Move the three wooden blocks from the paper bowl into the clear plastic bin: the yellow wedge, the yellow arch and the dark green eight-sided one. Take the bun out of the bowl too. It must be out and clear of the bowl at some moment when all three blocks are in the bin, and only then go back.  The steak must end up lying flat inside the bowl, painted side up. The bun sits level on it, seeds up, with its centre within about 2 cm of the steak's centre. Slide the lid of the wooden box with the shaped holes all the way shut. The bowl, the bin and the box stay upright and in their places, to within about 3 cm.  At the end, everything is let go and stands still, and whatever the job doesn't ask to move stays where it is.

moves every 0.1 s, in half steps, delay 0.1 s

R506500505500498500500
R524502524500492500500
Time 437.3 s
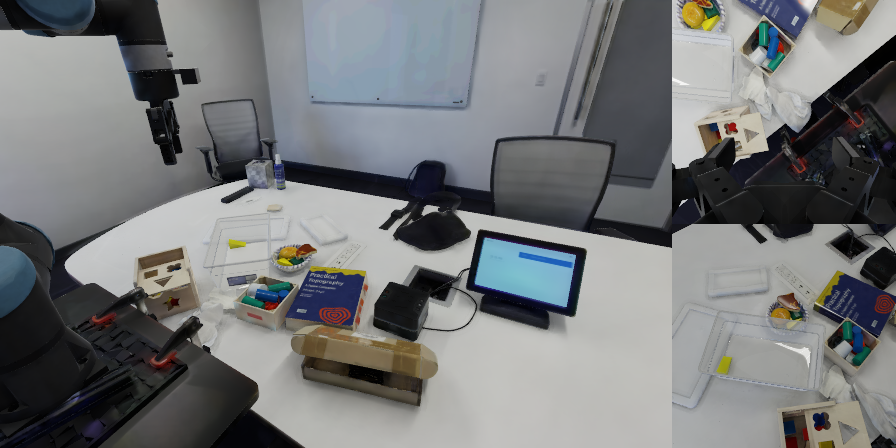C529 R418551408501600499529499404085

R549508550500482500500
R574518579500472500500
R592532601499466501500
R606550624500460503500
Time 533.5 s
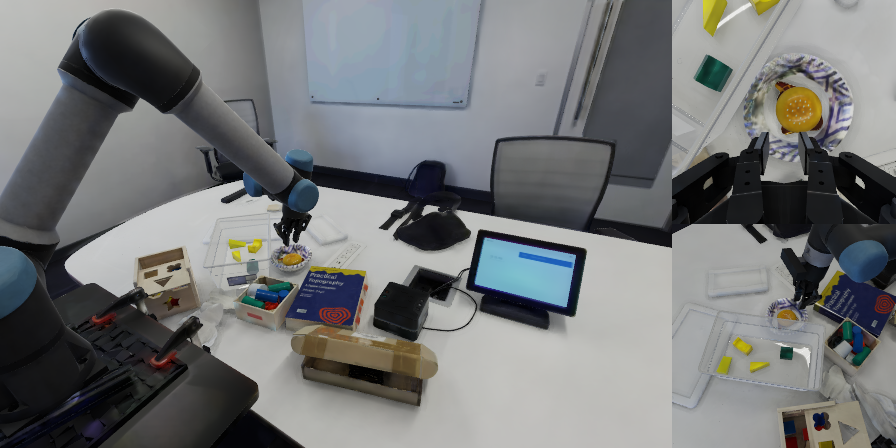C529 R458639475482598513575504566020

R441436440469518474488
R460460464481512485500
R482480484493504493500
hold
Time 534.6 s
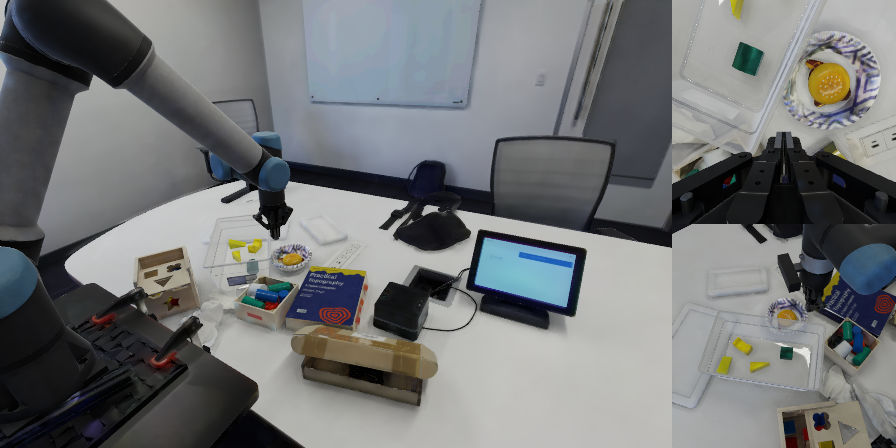C529 R450630466496600499581504559001

R380480436486508495499
R328472397480510490499
R304472364475514486499
R302474337474514481499
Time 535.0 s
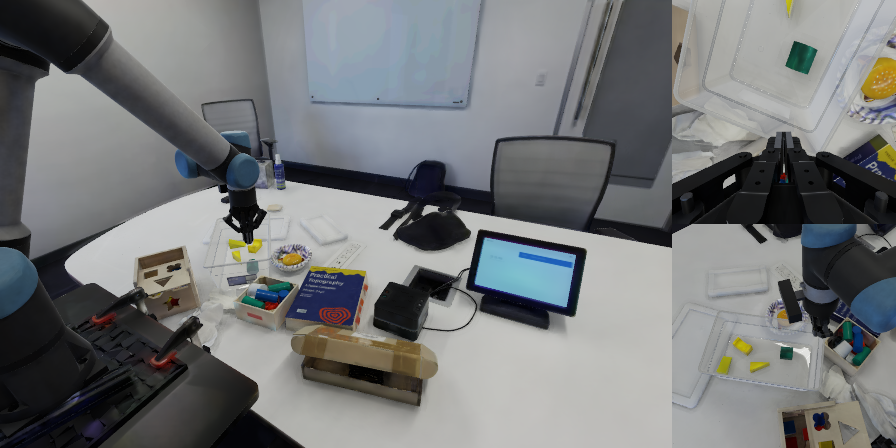C529 R427626452499599489584506554001

R320482324476514478499
R351490331482510478499
R390498356486508482499
R435500405492504488499
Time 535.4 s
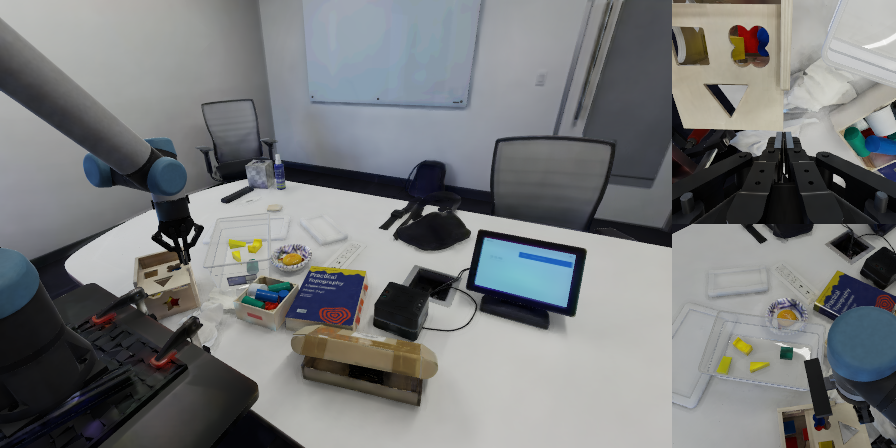C529 R396623422510596475588503547001

R471500457495502493499
R493500490
hold
hold
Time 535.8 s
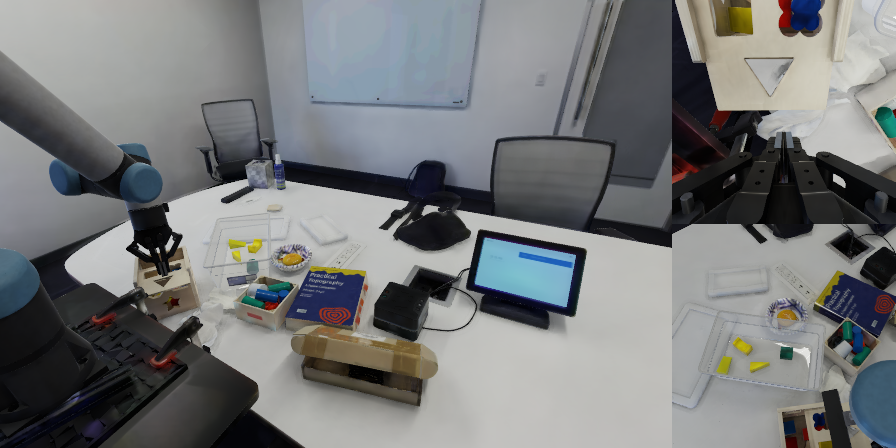C529 R390623413514595472589500545001

hold
R501512496
R502522491
R504530487
R504528487
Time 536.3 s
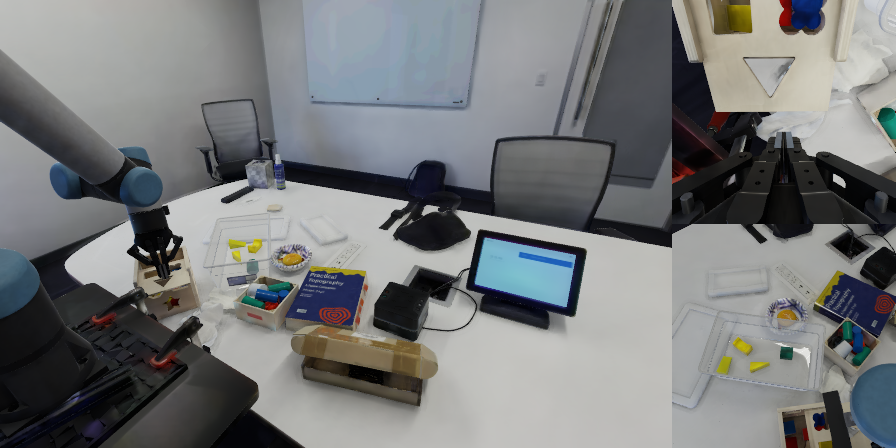C529 R390626412514595472589500545001

R504528487
R504530487
R505532486
R505530486
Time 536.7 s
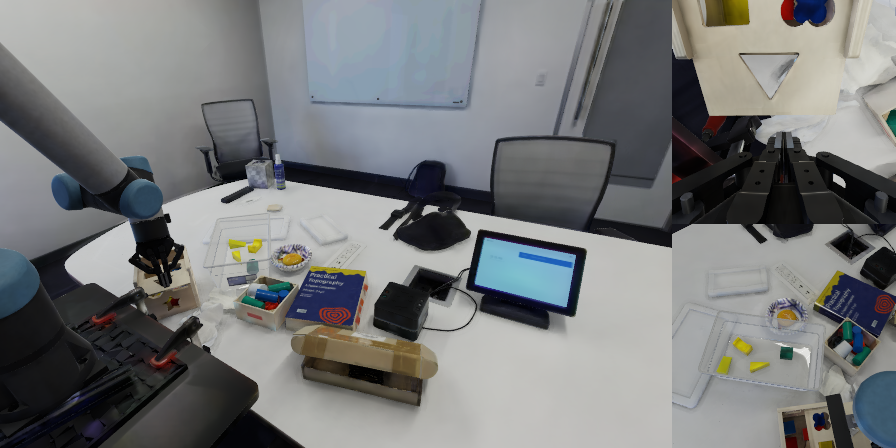C529 R390631410514595472589500546001

R504530490
R501532496
R499528501
R496522504
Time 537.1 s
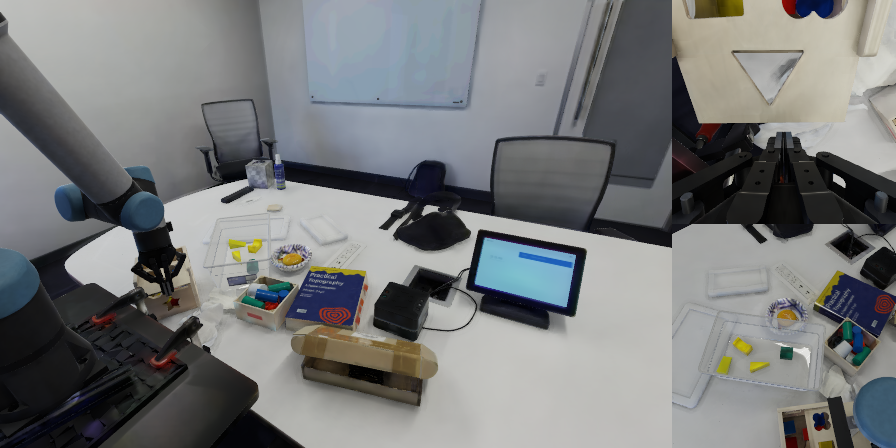C529 R391636409514595472589500545001

R491512516
R487506523
R486500530
R484500529
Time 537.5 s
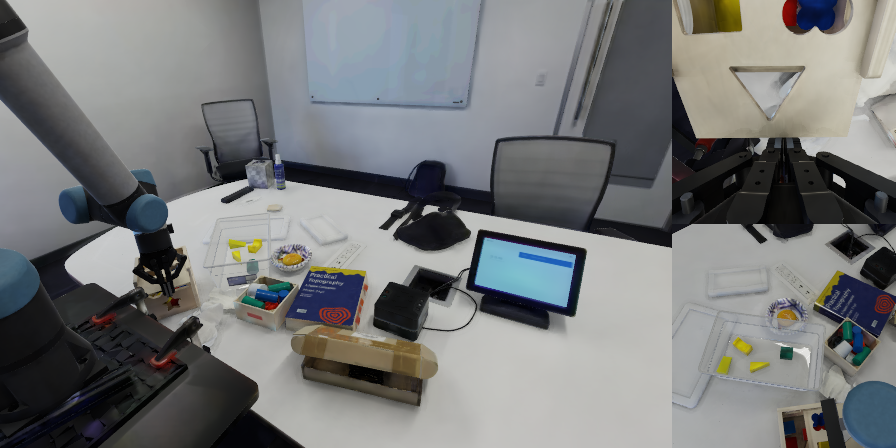C529 R389638412514595472589500545001

R484502529
R484502529
R484502529
R483500530
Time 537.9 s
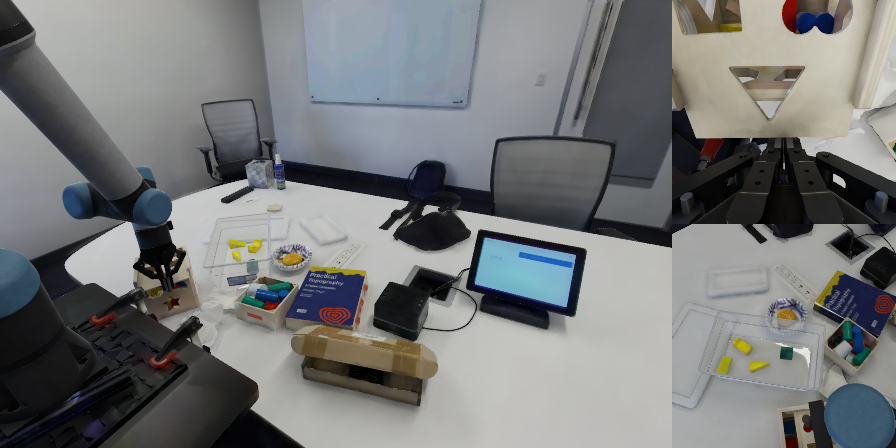C529 R387638417514595472589500545001

R483500530
R484502529
R488502522
R492502515
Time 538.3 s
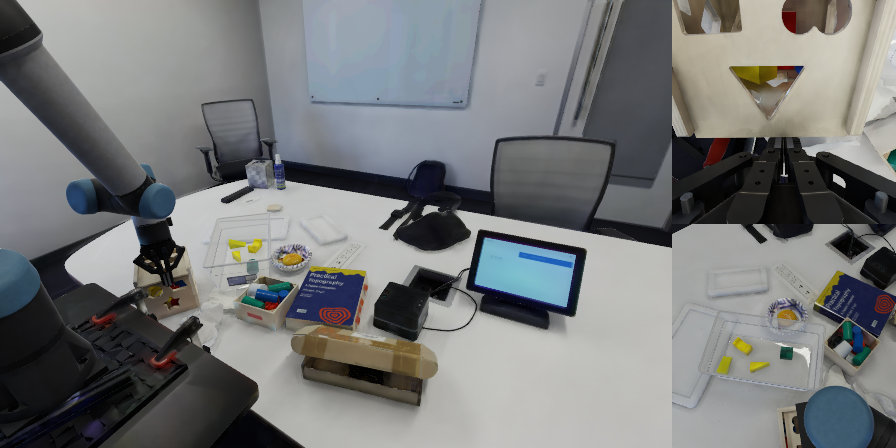C529 R384638422514595472589500545001

R495500509
R495502506
R496502504
hold
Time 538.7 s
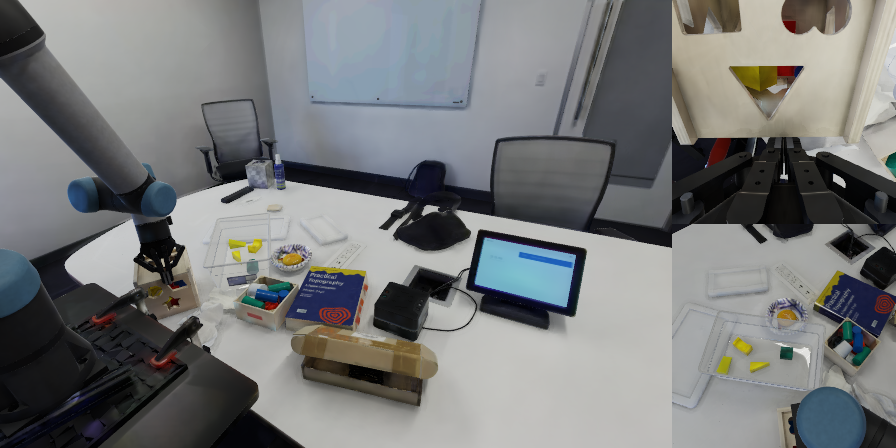C529 R383638423514595472589500545001

R504486490
R509472478
R512440475
R510418480
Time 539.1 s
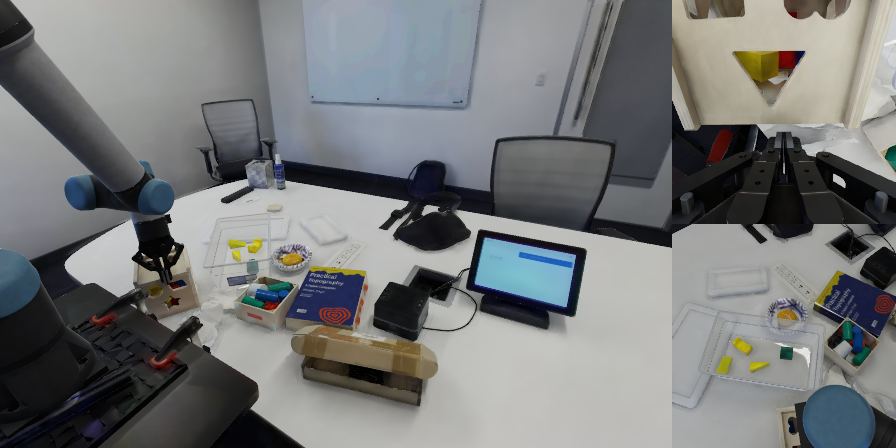C529 R384635421514595472589500545001

R508398488501500501540
R507392493501500501540
R504404498500500500540
R503418500500500500540
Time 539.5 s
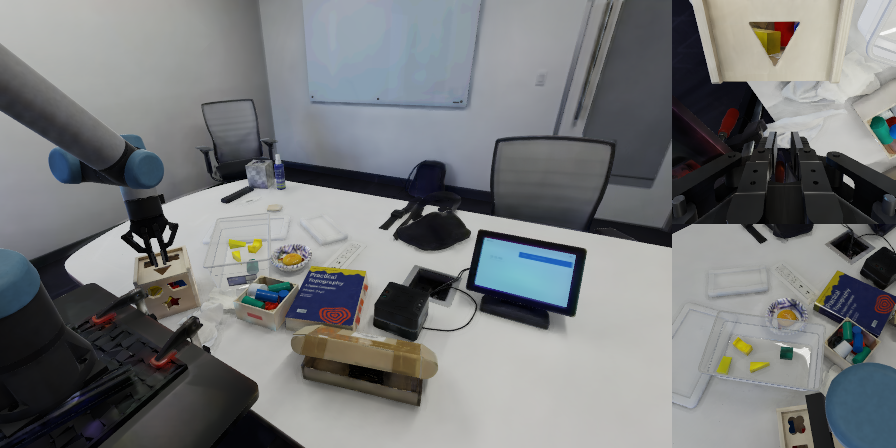C529 R385617419514595472589501546020

R501456501500500500540
R501480501503500500540
R501500501501500499534
R501500501500500500522
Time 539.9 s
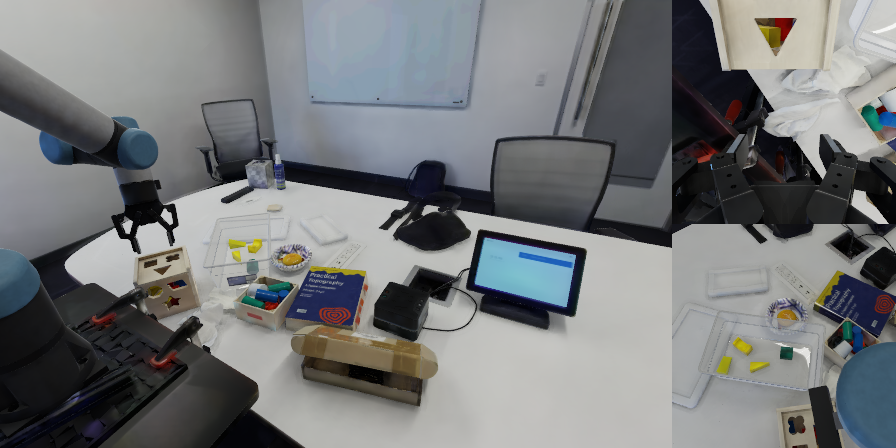C529 R385610419514595472589500546069

R501500501500500500509
hold
hold
hold
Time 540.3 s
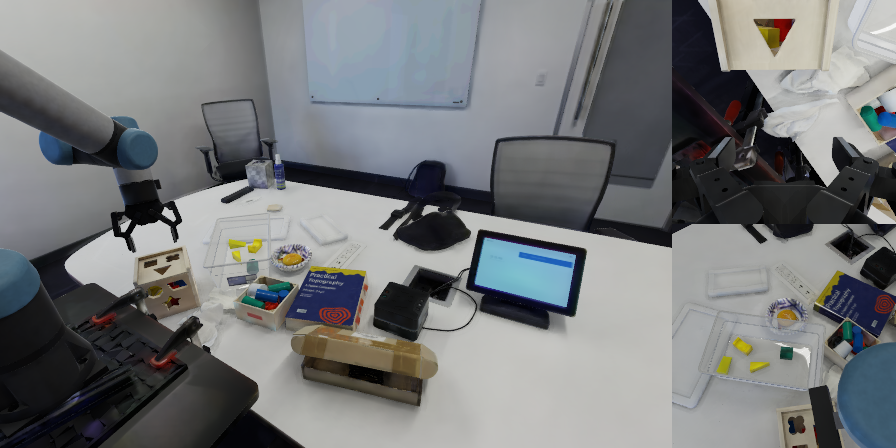C529 R386609419514595473589500546085

hold
hold
hold
hold
